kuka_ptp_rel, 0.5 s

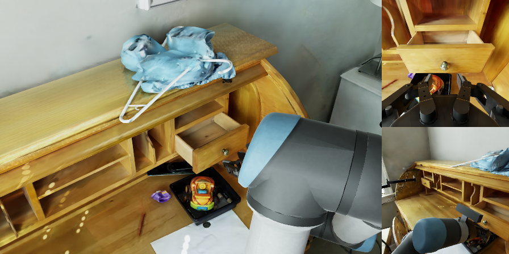R joints -222 -68 127 -190 -41 -42, 615 -123 32, 82 28 -50, 32 -95 -1, 51. Camera -105 258 798, 74 -25 -62, -33 -95 0

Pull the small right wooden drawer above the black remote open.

PTP_REL {A1 -2.98, A2 -5.07, A3 2.52, A4 5.41, A5 1.82, A6 -3.73}
GRIP(51.3)
